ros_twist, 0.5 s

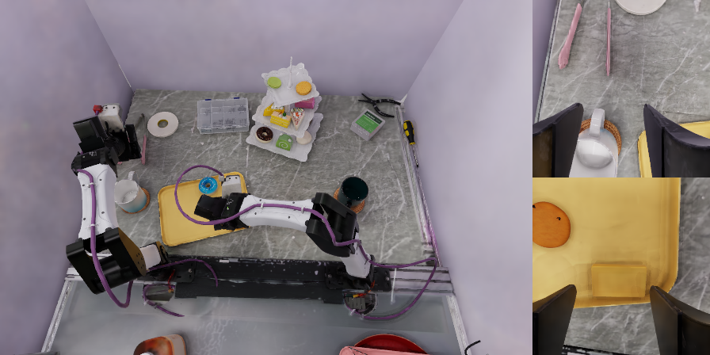R 162 92 46, 49 10 -87, 19 -98 0, 72. L 325 422 195, 76 13 -64, 17 -99 0, 57. Camera -161 -13 972, 46 1 -89, 4 -100 1

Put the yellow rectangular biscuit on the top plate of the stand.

right_twist: {linear: {x: 0.000, y: -0.003, z: -0.030}, angular: {x: 0.01, y: 0.00, z: 0.00}}
right_gripper: {position: 0.072}
left_twist: {linear: {x: 0.000, y: 0.000, z: 0.000}, angular: {x: 0.00, y: 0.00, z: 0.00}}
left_gripper: {position: 0.057}
